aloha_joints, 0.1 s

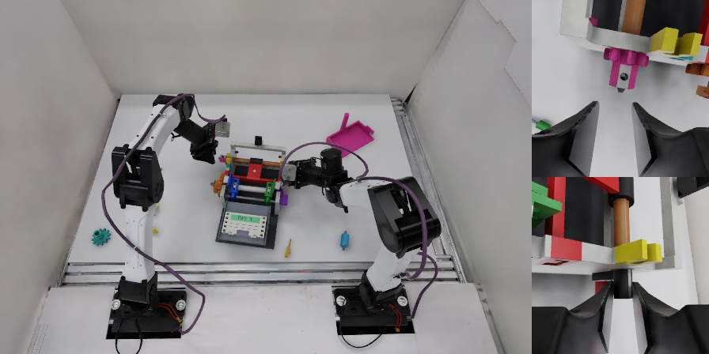R joints 17 100 42 29 -35 -66, 401 -99 84, 51 77 -39, 71 -11 70, 18. L joints -10 135 122 -73 40 77, 449 151 83, -4 -64 -77, -100 -2 7, 36. Camera -170 -14 946, 53 -1 -85, -1 -100 0
[-0.168, 2.352, 2.125, -1.265, 0.697, 1.343, 0.38, 0.305, 1.738, 0.738, 0.506, -0.609, -1.158, 0.19]

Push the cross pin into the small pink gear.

[-0.131, 2.253, 1.944, -0.948, 0.581, 1.083, 0.39, 0.305, 1.738, 0.738, 0.506, -0.609, -1.158, 0.00]
